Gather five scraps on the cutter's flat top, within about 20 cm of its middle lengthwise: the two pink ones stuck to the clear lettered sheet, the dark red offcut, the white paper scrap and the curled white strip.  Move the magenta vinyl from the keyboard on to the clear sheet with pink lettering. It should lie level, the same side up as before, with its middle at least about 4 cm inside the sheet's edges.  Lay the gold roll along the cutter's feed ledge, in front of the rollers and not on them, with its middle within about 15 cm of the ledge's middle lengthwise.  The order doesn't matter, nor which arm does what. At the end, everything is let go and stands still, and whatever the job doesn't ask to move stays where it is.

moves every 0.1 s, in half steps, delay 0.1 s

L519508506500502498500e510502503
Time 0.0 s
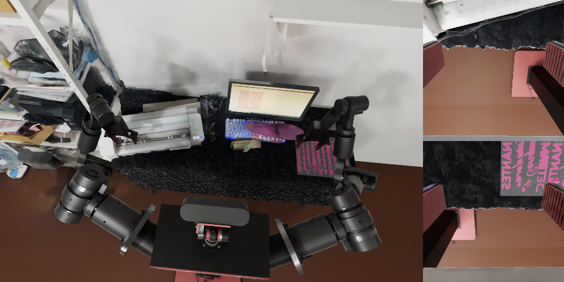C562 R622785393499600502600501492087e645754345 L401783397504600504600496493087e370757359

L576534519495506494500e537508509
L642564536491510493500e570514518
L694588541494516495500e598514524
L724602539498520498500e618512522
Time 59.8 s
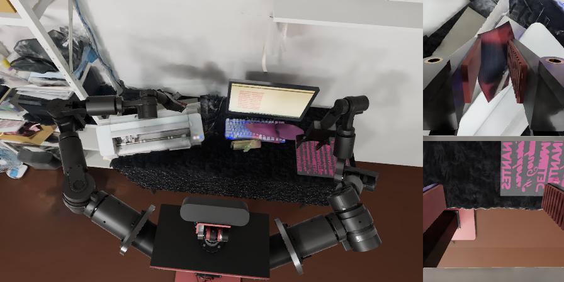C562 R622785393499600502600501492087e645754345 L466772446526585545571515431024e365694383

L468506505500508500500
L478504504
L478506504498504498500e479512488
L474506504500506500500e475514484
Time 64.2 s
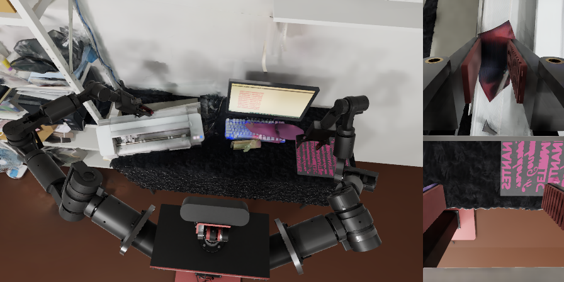C562 R622785393499600502600501492087e645754345 L421790447545586524525514404024e336694360

L498506500
L498504500
L498504500500502500500
L498504500
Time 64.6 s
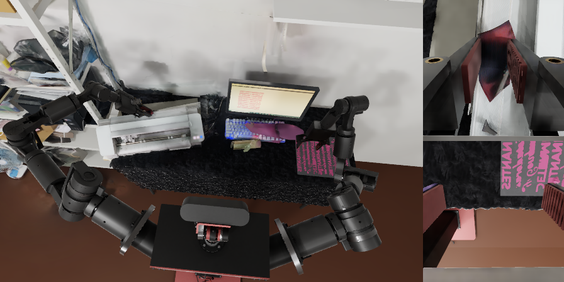C562 R622785393499600502600501492087e645754345 L421791448545586524525514404024e336695360

L498506500
L500506500
L500506500
L498504500
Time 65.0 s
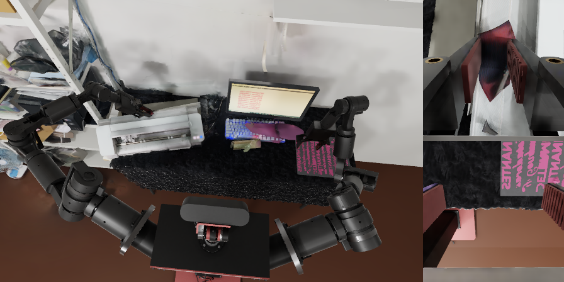C562 R622785393499600502600501492087e645754345 L420792447545586524524514404024e336695360

L498504500
L498504500
hold
hold
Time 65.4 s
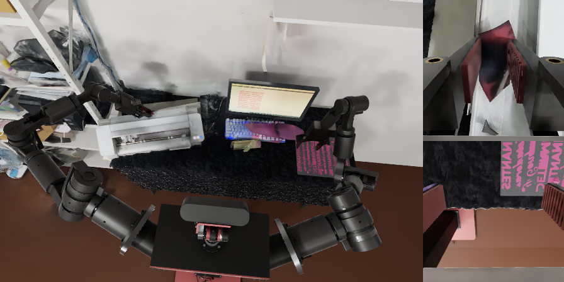C562 R622785393499600502600501492087e645754345 L420793448545586524524514404024e336695360

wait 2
L500500500500502500514
L500500500500502500511
L500500500500500500508
hold
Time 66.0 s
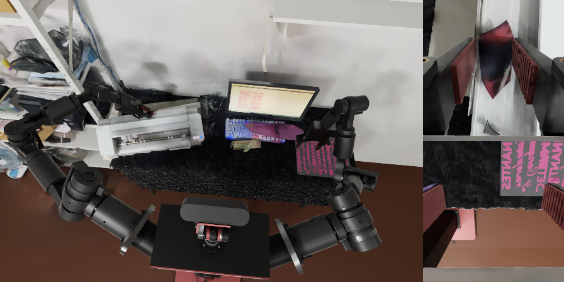C562 R622785393499600502600501492087e645754345 L420793448545586524524515404033e336695360

hold
hold
L502476500
L504450500
L520428504
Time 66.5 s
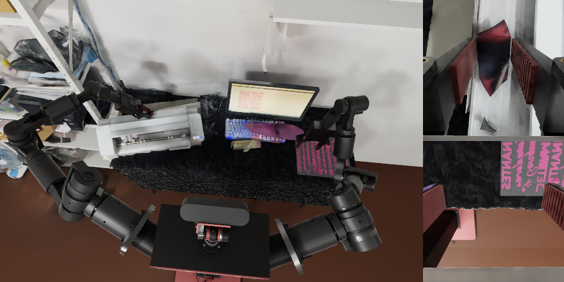C562 R622785393499600502600501492087e645754345 L420791447545586523524514404033e336695360

L535420507
L547420508502502500511
L551422508502502500511
L555424507502502500508
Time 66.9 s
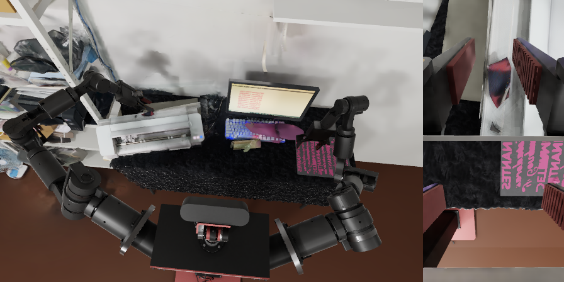C562 R622785393499600502600501492087e645754345 L427775448545586524525513404039e338693362

L555424507
L545436506
L537448505
L520472504
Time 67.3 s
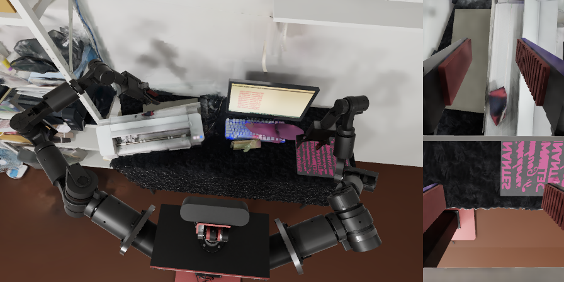C562 R622785393499600502600501492087e645754345 L438760449545586524524514404043e343692368

L508492501
L500498500
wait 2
L503502506e502502504
L512508521500494500500e515510515
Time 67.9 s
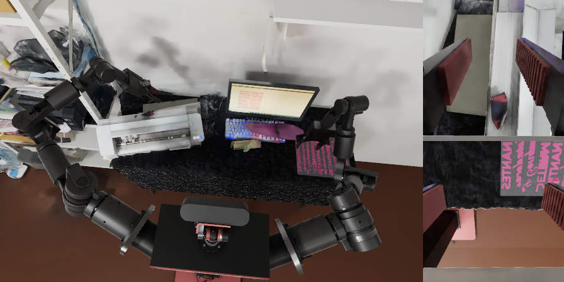C562 R622785393499600502600501492087e645754345 L439759449546586524524514404043e345692369

L526516542500486500500e533520529
L539526559500482502500e552530544
L556534571500478502500e571538554
L571542576500474502500e589546556
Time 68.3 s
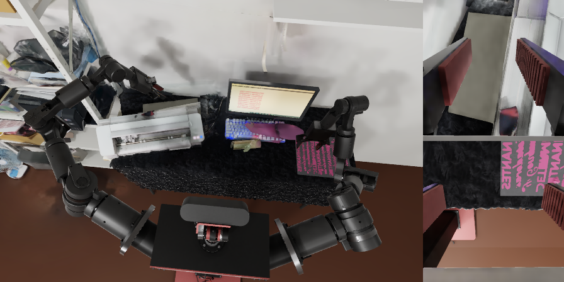C562 R622785393499600502600501492087e645754345 L444763460541586529536514408043e353697376

L583546577500472502500e605552555
L595552572500470502500e619554550
L606556563500468500500e630556541
L613558550502468500500e637556528
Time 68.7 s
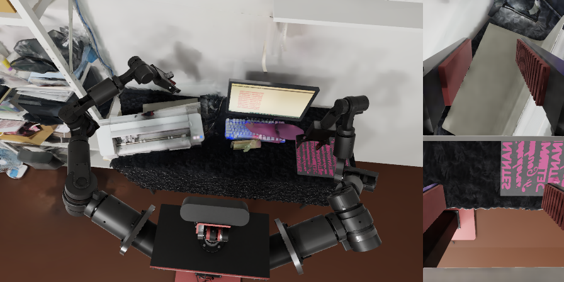C562 R622785393499600502600501492087e645754345 L460773477532587538557514419043e375707386

L617558534504468502500e640554516
L618556520506470501500e641550502
L615552504506474501500e634544490
L610546490508476501500e625540479
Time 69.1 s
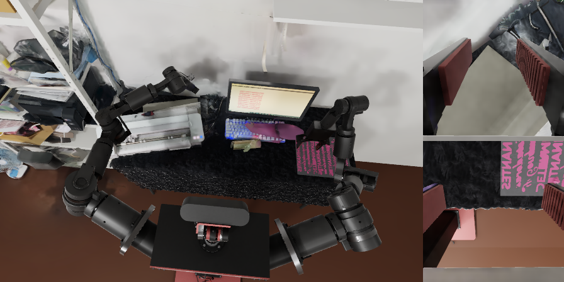C562 R622785393499600502600501492087e645754345 L482785485521585548577516438043e403718389

L601538481508480501500e612534472
L588534476508484501500e596528470
L572524476506488499500e576522471
L552516477506492499500e554516475
